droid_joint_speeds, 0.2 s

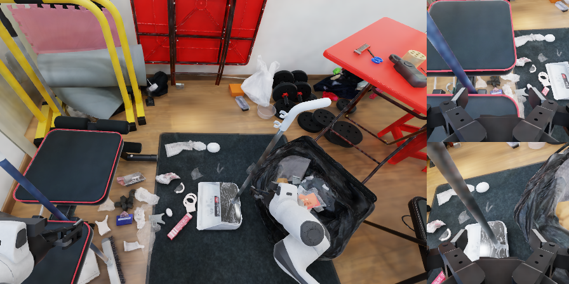R joints 12 -43 3 -159 -25 158 5, 448 -142 401, 70 -1 -72, -20 -96 -17, 85. L joints 21 -38 23 -123 -20 113 11, 358 525 581, 66 -12 -75, -17 -99 1, 85. Camera 153 220 1197, 57 -20 -80, -17 -98 12

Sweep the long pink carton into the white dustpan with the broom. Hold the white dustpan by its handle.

[0.03, 0.07, -0.07, 0.00, -0.13, 0.25, -0.20, 0.00, 0.03, 0.13, 0.09, 0.06, -0.11, 0.14, -0.10, 0.00]
